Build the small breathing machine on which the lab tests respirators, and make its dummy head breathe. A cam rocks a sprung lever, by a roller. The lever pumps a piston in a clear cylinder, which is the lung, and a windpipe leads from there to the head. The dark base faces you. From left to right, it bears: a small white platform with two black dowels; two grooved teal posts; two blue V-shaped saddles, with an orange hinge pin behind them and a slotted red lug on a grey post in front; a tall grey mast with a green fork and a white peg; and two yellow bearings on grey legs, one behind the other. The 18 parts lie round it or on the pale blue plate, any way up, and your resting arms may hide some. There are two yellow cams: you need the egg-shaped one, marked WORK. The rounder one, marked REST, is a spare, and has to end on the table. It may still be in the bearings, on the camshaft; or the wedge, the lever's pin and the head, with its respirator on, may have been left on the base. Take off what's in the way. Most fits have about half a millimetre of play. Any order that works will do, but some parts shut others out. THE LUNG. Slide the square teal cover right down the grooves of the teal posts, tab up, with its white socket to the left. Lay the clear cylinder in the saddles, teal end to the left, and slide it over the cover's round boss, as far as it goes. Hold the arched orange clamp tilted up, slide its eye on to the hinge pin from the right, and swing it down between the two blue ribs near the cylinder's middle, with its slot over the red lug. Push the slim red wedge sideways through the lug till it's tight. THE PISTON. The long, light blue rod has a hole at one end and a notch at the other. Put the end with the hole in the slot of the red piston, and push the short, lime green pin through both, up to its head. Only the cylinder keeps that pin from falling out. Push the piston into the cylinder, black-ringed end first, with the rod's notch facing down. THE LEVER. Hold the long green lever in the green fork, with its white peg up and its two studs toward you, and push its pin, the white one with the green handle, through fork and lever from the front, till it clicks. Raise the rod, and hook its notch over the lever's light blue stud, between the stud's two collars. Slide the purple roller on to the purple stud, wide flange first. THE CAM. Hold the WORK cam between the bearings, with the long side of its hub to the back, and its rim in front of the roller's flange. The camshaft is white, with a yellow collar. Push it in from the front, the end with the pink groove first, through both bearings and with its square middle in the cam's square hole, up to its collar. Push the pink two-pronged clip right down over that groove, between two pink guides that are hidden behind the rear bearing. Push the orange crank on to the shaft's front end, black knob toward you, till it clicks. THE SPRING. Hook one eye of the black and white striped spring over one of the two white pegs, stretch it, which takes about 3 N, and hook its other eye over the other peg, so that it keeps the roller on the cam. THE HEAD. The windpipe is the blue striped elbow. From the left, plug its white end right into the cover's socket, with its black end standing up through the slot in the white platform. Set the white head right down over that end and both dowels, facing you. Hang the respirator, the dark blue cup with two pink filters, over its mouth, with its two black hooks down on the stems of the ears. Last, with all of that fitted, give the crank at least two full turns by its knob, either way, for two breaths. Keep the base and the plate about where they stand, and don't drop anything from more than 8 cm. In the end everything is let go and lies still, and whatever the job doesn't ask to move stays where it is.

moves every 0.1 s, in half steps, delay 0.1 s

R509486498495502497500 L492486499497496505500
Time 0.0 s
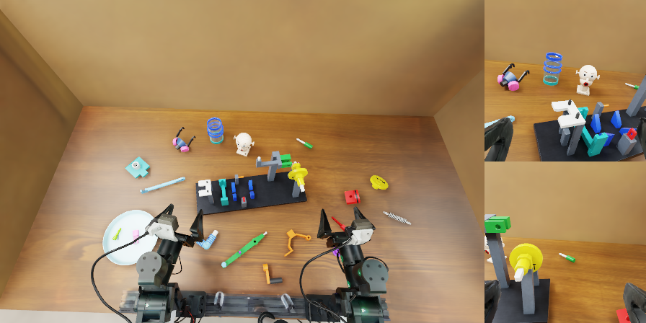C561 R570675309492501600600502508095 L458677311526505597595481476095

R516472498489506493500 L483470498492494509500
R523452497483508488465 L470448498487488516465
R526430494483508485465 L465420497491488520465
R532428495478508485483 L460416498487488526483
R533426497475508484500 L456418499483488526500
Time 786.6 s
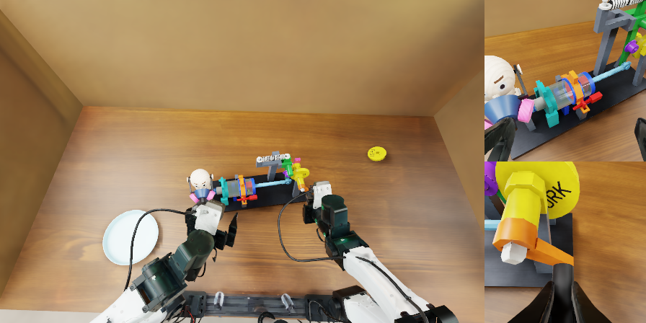C561 R556701328489561578599501513015 L485669307533542585594498465092

R471526490497500500500
R466512496498500501500
R465500497500502500490
R464490500
R466478502503504500504
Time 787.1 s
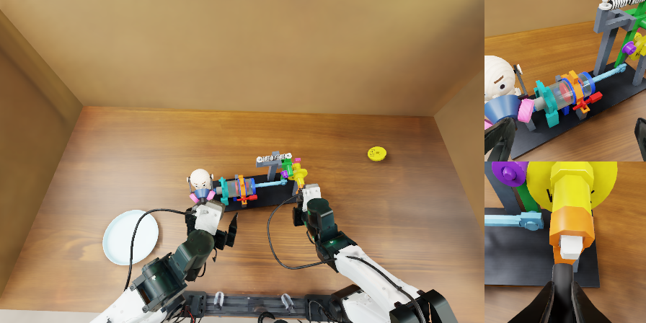C561 R547703327487561578599502515015 L485669307533542585594498465092

R468468502
R471458502505504503500
R474450503507502505500
R477446503507502505500
R480442503507502505500
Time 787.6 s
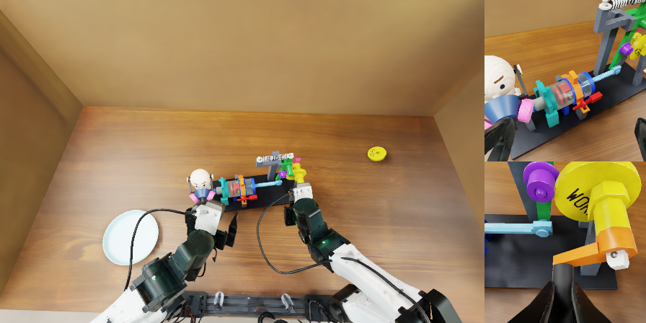C561 R541698326488561578599502514015 L485669307533542585594498465092

R487442503505500503500
R491440502505500503500
R502442506507500502500
R512446508
R515450509
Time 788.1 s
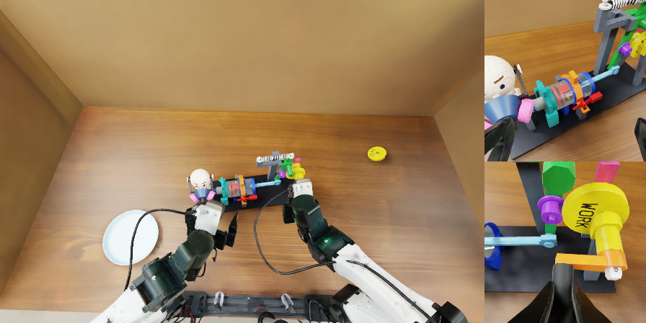C561 R540690326489560579599502513015 L485669307533542585594498465092

R517452509
R515458509
R515460509
R511472507502496499500
R511482507
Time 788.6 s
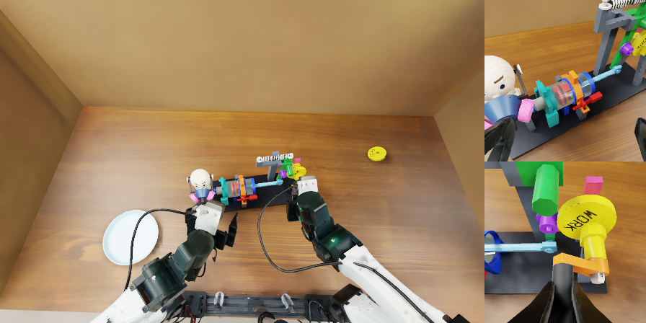C561 R542686326489560579599502512015 L485669307533542585594498465092

R508492507500496497500
R509498505499498496500
R509498505499498496490
R509496505499498496504
R509496505
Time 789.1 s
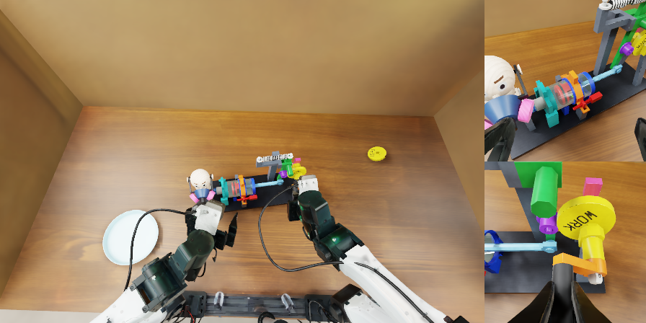C561 R542686326489561578599502513015 L485669307533542585594498465092

R509496505
R509496505
R508496507
R507498505
R505498503
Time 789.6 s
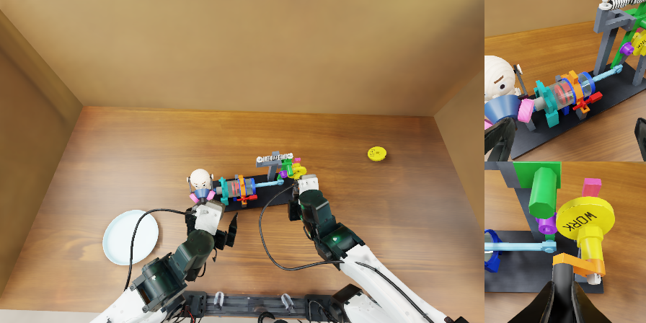C561 R543685326489561578599501514015 L485669307533542585594498465092

R504498502
R502498503500502500490
hold
R502498503500502500504
hold
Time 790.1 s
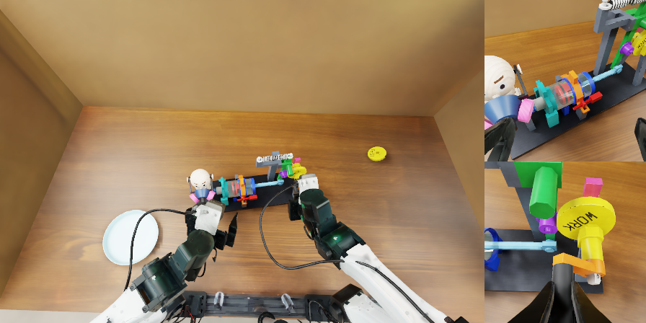C561 R543685326488562577599501515015 L485669307533542585594498465092

hold
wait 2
R502498503503502500490
R501498502503502500504
R507482502505502503500
R511464504509502505500
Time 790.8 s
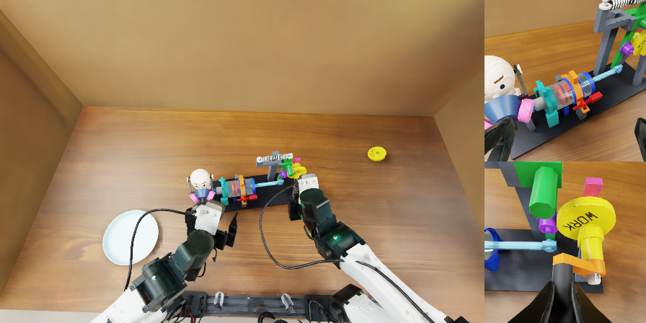C561 R543685327488562577599501515015 L485669307533542585594498465092

R517462505509502505490
R517462505508500504490
R517466505507498502504
R519468505508498501500
R529492498502498499500
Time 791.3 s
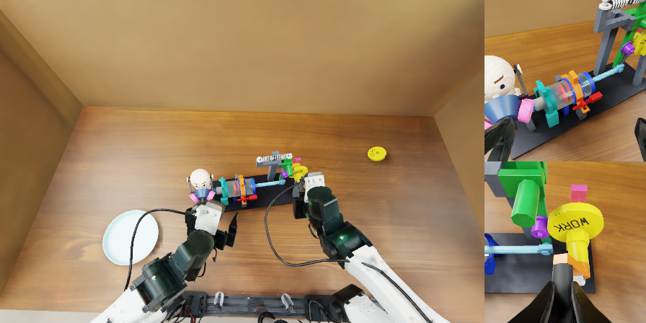C561 R546683327488562578599502513015 L485669307533542585594498465092

R535514490498496497500
R537516491
R535518493502496499500
R531524494
R529528492
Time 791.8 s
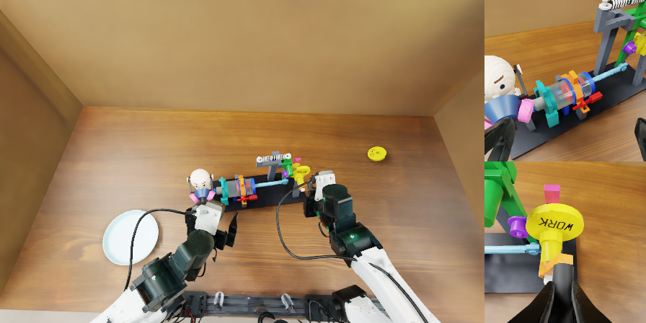C561 R554683328489562578599502512015 L485669307533542585594498465092

R525544493496494498490
R523556494493496498490
R519562492493496498504
R517564492493498498500
R507560489
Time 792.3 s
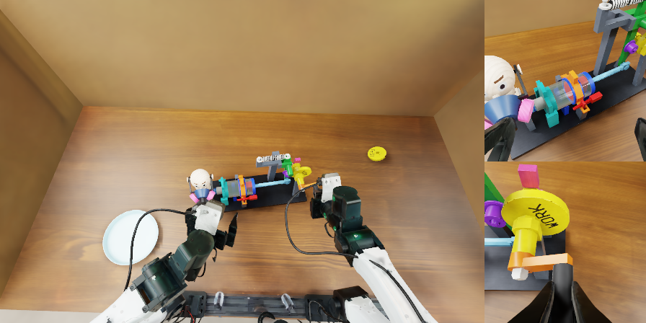C561 R560690329489562577599501514015 L485669307533542585594498465092

R503560488496498501490
R493560485
R485560484496500501504
R481558482
R478556482494504499500
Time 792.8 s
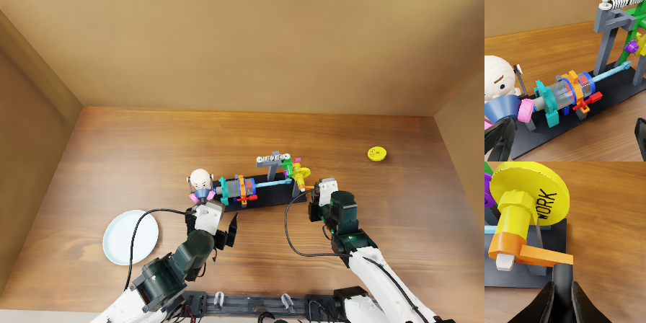C561 R559697329487562578599501516015 L485669307533542585594498465092

R474552480494504499490
R471548480496504501490
R468542479494506502504
R467538478493504501500
R460516488497504502500
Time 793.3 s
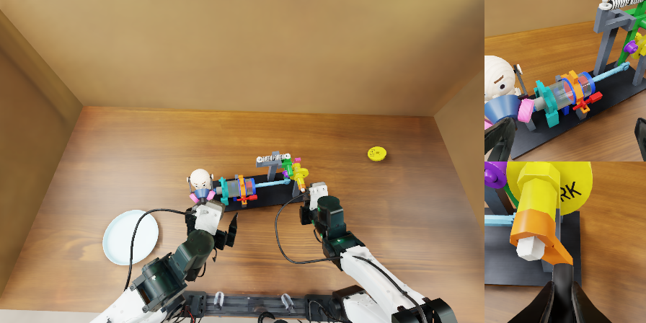C561 R554703328488561578599500515015 L485669307533542585594498465092

R450496499501502504490
R448490498
R446484497499502506504
R448464498505500509500
R446446499510500513500
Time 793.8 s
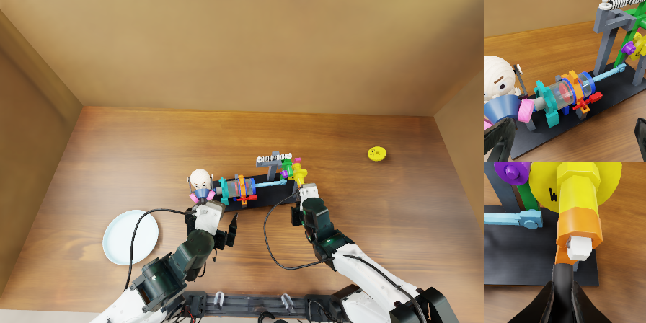C561 R547703327491563577599498513015 L485669307533542585594498465092

R450438499510498513490
R456434499509500511490
R466430499510500510504
R474430500512500508500
R490428503511502507500
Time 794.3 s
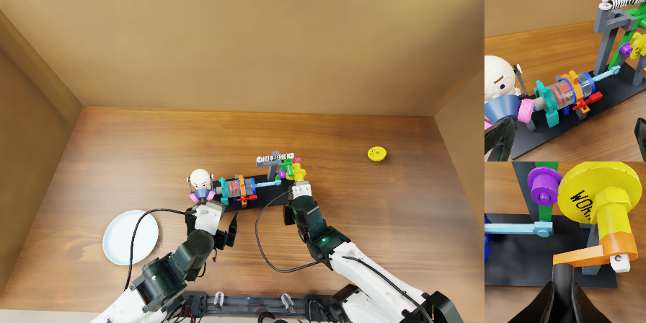C561 R540696326488563577599501514015 L485669307533542585594498465092

R503430508511504504500
R511432507511502504500
R512434506510502503490
R521438507510502503490
R525444506508500501504
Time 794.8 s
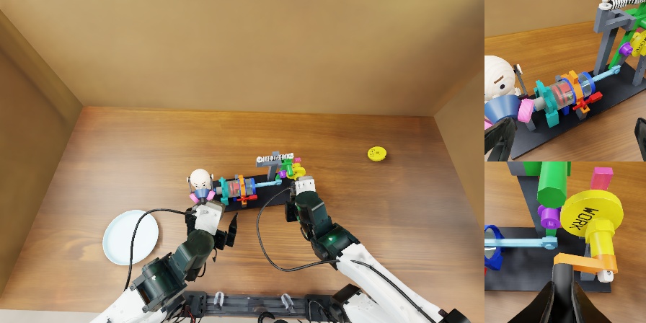C561 R542687326488562578599502513015 L485669307533542585594498465092

R529450508508498501500
R531456506508498501500
R535474503504498499500
R537490499
R539504497502496499500
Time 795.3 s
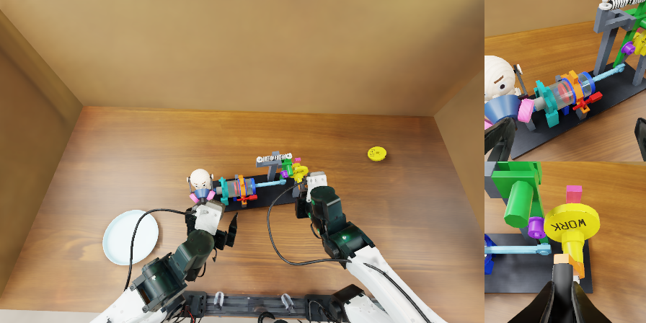C561 R549682327489562578599502512015 L485669307533542585594498465092

R537516496500496497490
R536522494
R533526494502496499504
R528542493499496498500
R525554493495496497500
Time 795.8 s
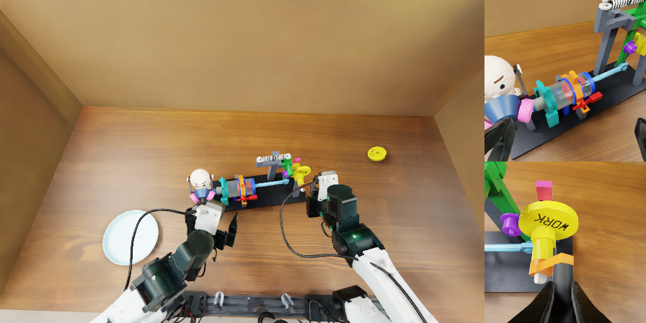C561 R557685328489562578599502513015 L485669307533542585594498465092

R519558492493496498490
R517560492494496499490
R510560490496498501504
R506560488
R494560487
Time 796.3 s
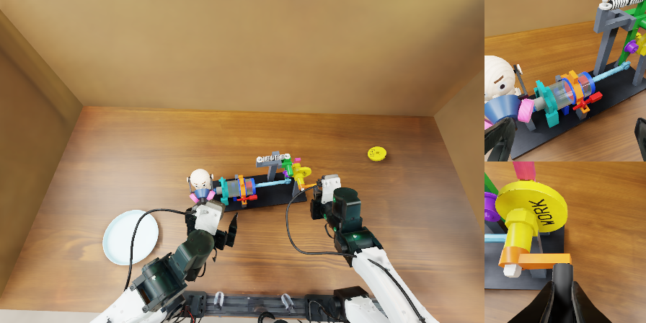C561 R560692329488562577599501514015 L485669307533542585594498465092

R488558484496500501490
R490546485
R490542485494502499504
R489542483494502499500
R486542483494504499500
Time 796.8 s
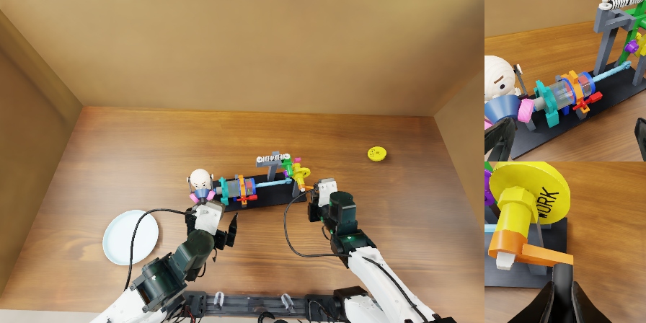C561 R559698329487562578599501516015 L485669307533542585594498465092

R488540482494504499490
R492534483494504499490
R494520492497504500504
R492508499500504500500
R494508499
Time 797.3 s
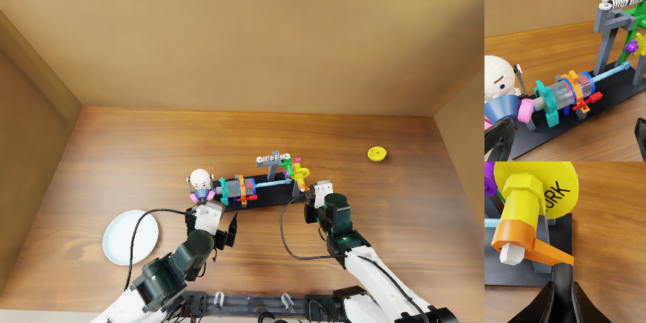C561 R557700329487562577599501516015 L485669307533542585594498465092

R497506500501504502490
R497506500
R497506500501504502504
R497504500
R497504500
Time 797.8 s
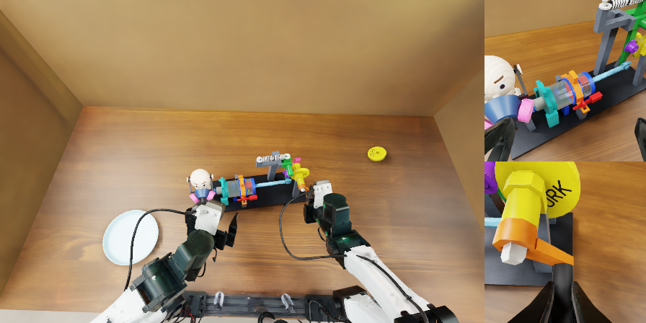C561 R557701329488562577599500516015 L485669307533542585594498465092

R497504500501504502490
R497504500
R497504500501504502504
R497504500
R497504500
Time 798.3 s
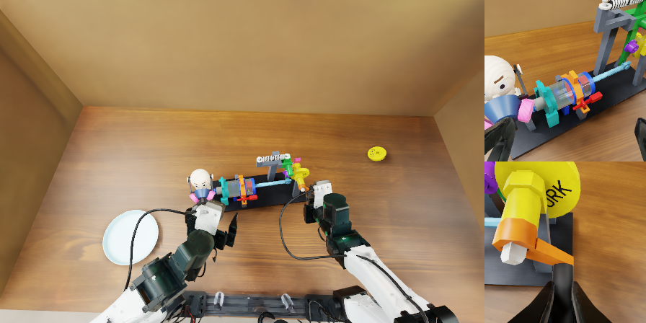C561 R557701329488562577599500516015 L485669307533542585594498465092

R497504500501504502490
R497504500
R497504500501504502526
R497504500501504502526
R496508495500502500517
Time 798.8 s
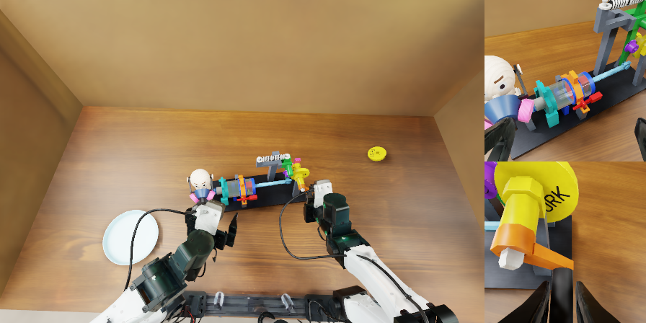C561 R558700330489560579599501513039 L485669307533542585594498465092

R494512489
R494512489
R496512488
R498508468494498499500
R502504445493498501500
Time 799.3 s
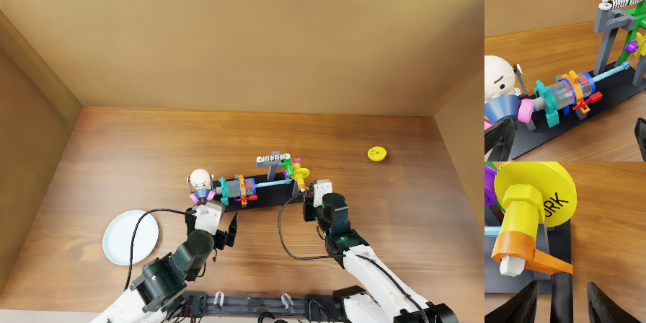C561 R557700329489561579599501513039 L485669307533542585594498465092

R502456448502500503500
R496412463511500504500
R490390465512500506500
R485374466514500504500
R490394462510502503500
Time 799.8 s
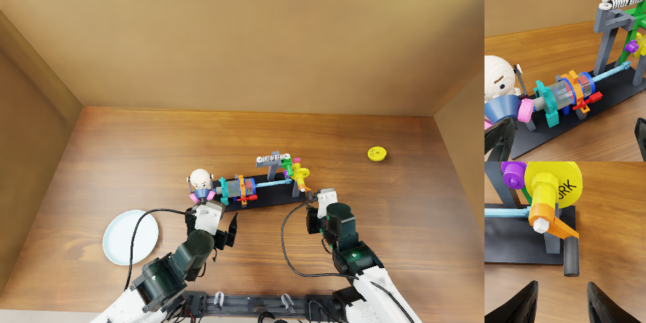C561 R556691318488563577599501515039 L485669307533542585594498465092

R499418460504504499500
R506438462
R508438465506504501500
R506448482507504502500
R503462495507504502500
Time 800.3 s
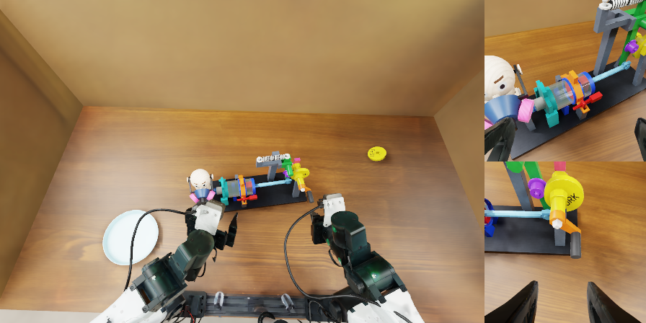C561 R556677308488562577599501515039 L485669307533542585594498465092

R503478500506502501500
R502486499
R502486499
R502486499
R500486500
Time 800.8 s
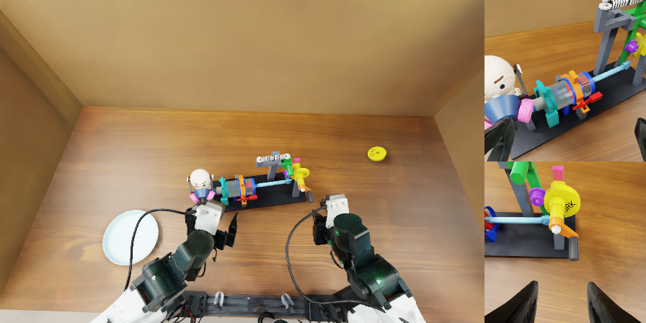C561 R556676308489562578599501514039 L485669307533542585594498465092

R501488502
R500494500
hold
hold
hold
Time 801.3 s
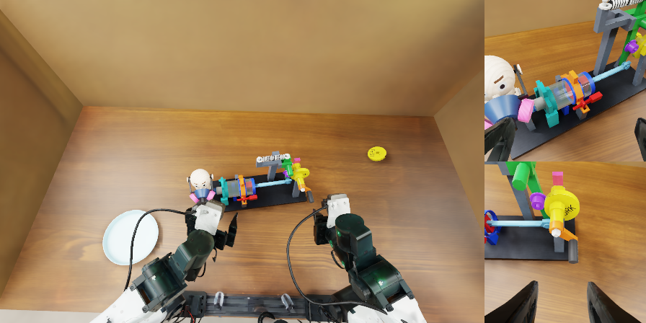C561 R556674308489560579599501514039 L485669307533542585594498465092

hold
hold
hold
hold
hold
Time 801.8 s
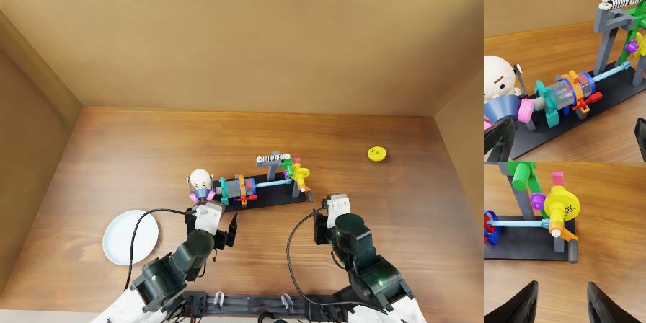C561 R556674308489560579599501514039 L485669307533542585594498465092

hold
hold
hold
hold
hold
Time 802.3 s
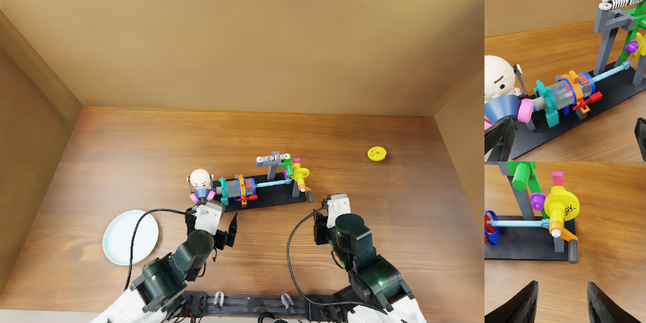C561 R556674308489560579599501514039 L485669307533542585594498465092

done
